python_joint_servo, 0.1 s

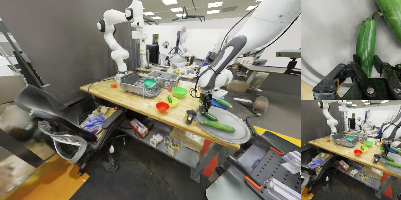R joints 2 38 -10 -123 2 144 -18, 463 -93 24, -31 -4 -95, -14 99 0, 35. Camera 200 522 468, 75 -39 -54, -45 -89 2
arm.servo_j([0.026, 0.664, -0.172, -2.148, 0.039, 2.511, -0.322])
arm.gripper.move(0.035)

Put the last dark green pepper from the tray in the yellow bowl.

arm.servo_j([0.027, 0.654, -0.172, -2.161, 0.038, 2.514, -0.321])
arm.gripper.move(0.000)
